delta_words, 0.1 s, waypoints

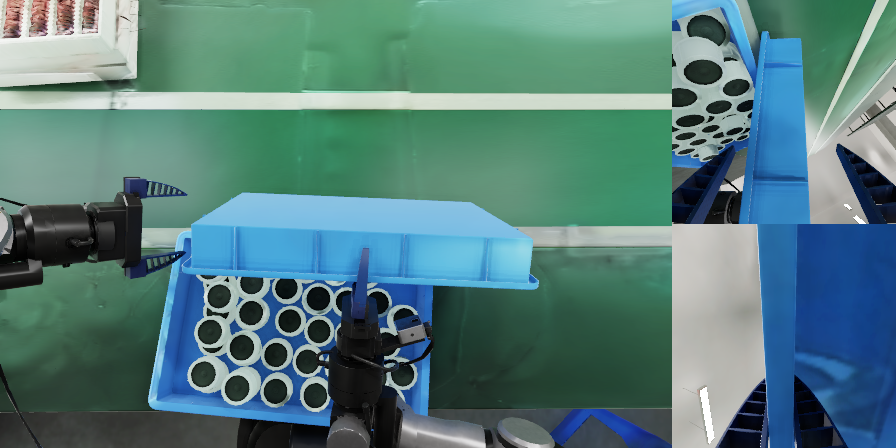R 50 638 105, 7 -42 91, 4 91 42, 17. L -264 729 172, 69 68 25, 8 -42 90, 101. Camera 978, 1 97 23, 100 -2 0

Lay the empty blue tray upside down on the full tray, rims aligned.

R right 2 down 2 near 1 tipaway 0 close 17 L right 0 tipaway 0 open 1
